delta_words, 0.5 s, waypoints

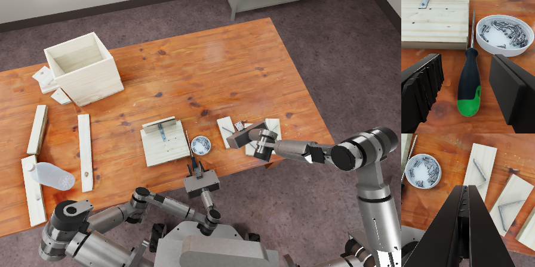R 165 983 398, -20 91 36, 87 0 49, 0. L -14 1128 298, -26 56 79, 95 0 31, 46. Camera 1172, 1 92 38, 100 -1 0

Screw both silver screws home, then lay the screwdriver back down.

R right 0 L right 8 up 85 near 16 tipaway 0 close 1
